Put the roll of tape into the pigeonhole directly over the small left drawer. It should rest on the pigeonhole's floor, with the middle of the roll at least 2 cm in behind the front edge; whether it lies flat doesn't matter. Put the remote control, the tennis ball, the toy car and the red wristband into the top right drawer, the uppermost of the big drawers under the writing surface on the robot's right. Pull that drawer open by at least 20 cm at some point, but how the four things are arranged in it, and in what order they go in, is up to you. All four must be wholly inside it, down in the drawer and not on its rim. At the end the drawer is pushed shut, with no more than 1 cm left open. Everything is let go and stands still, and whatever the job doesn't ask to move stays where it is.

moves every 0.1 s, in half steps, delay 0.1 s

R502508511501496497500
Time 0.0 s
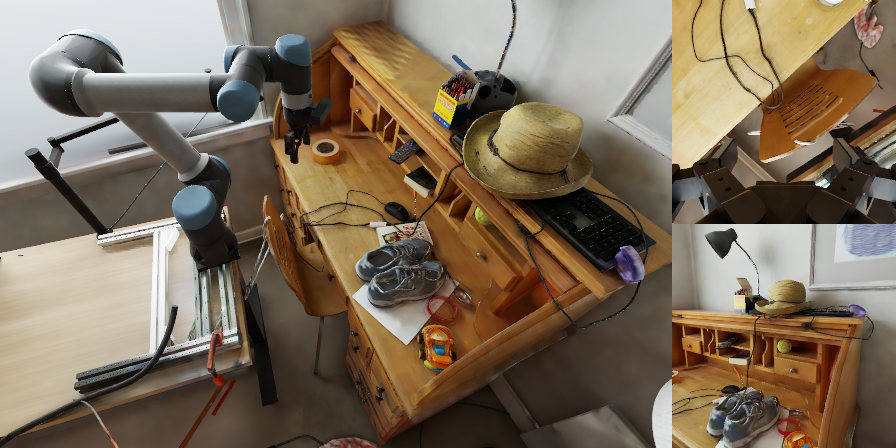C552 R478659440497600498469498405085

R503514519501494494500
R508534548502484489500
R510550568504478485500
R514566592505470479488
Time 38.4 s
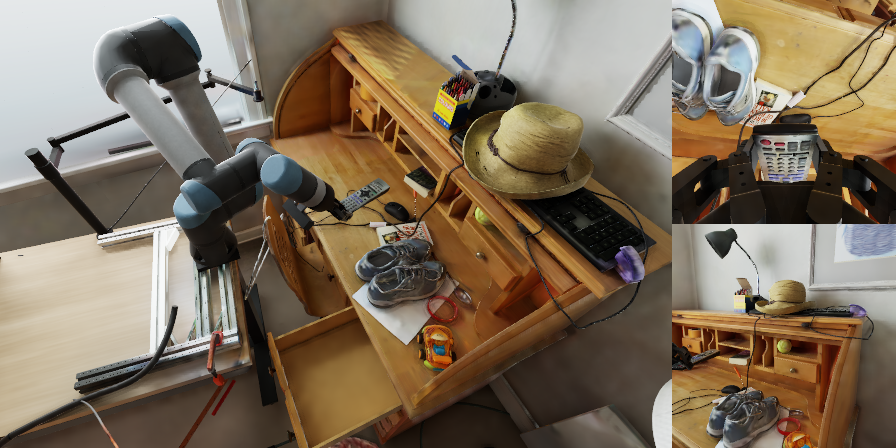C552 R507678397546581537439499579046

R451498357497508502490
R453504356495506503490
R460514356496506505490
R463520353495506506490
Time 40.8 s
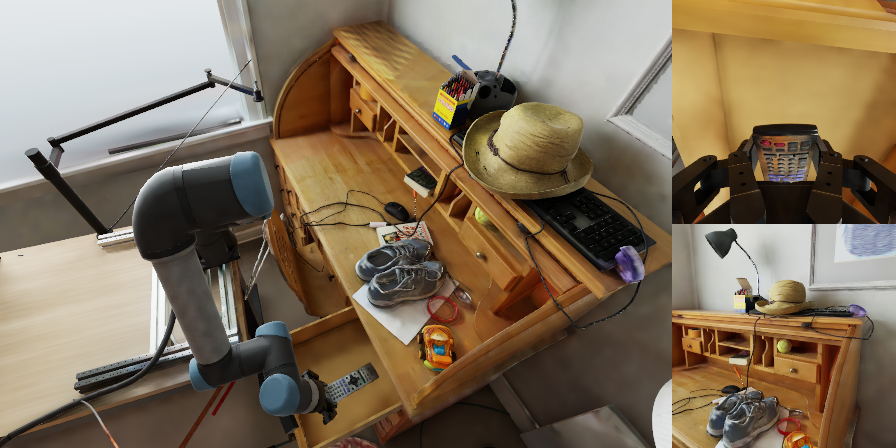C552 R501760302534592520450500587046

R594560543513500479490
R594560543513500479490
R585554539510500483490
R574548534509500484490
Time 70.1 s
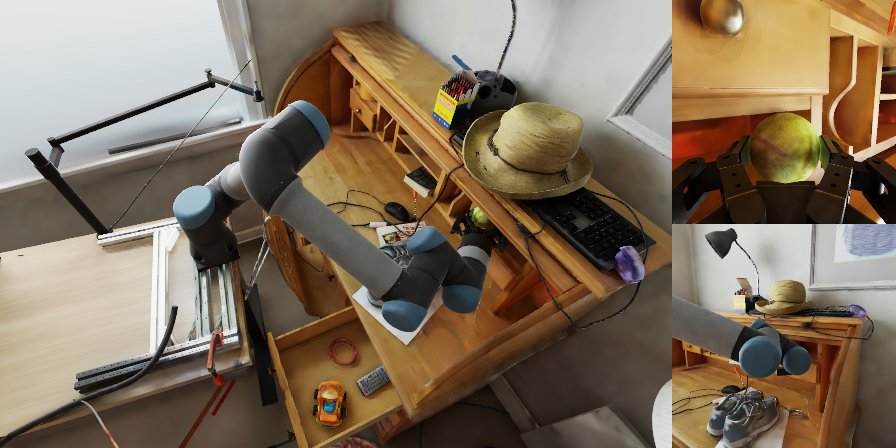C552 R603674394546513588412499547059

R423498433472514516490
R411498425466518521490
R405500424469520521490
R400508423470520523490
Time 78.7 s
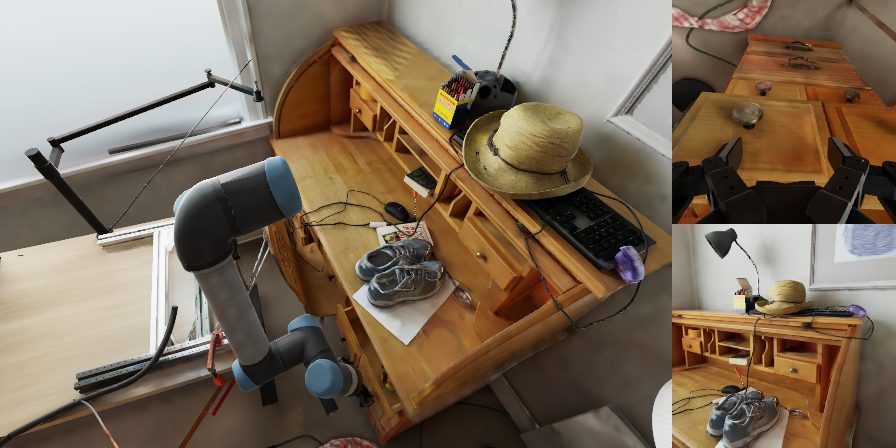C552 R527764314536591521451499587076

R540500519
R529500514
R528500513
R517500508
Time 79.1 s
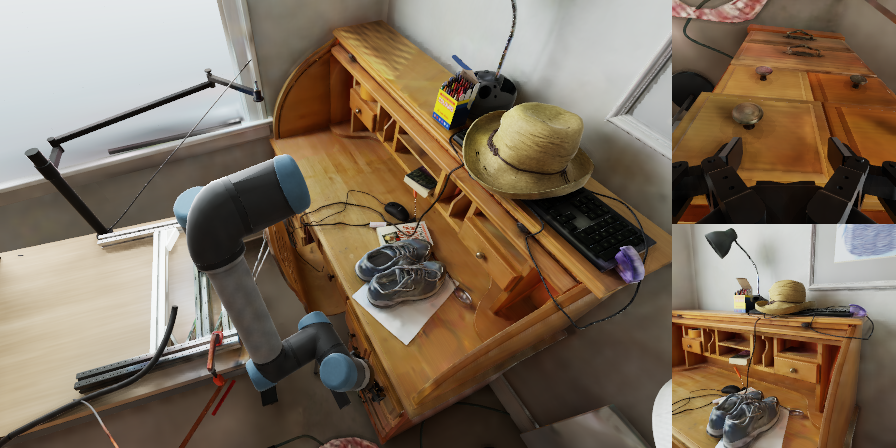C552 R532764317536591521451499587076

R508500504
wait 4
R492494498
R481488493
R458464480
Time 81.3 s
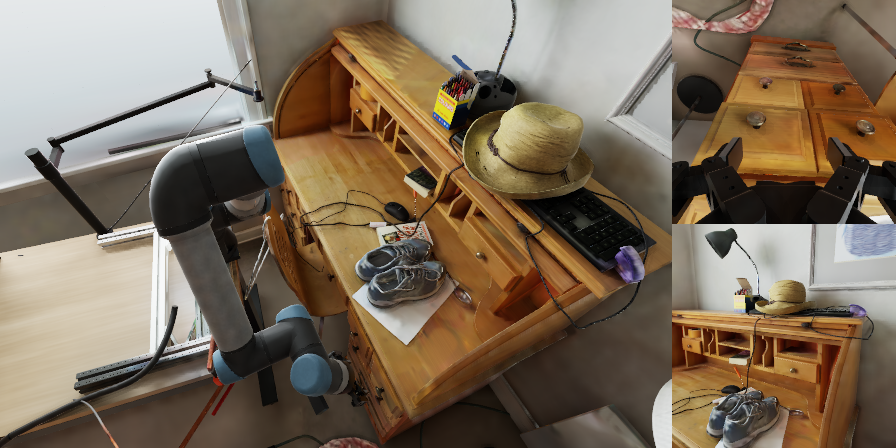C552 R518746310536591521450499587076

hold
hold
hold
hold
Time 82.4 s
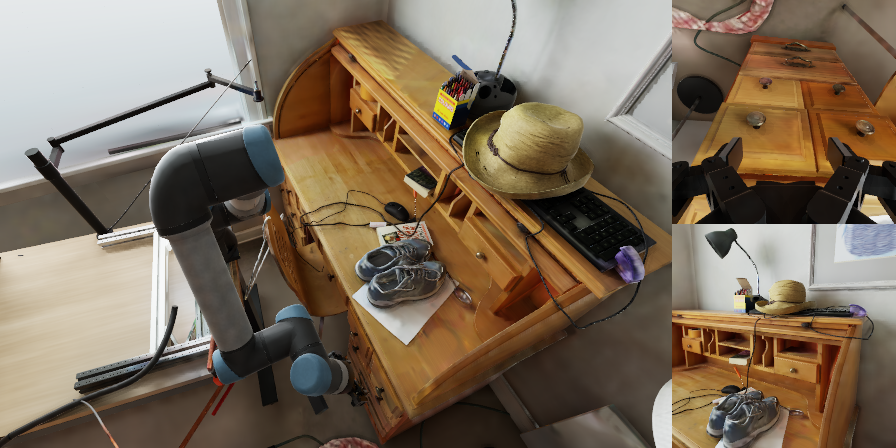C552 R518746310536591521450499587076

done
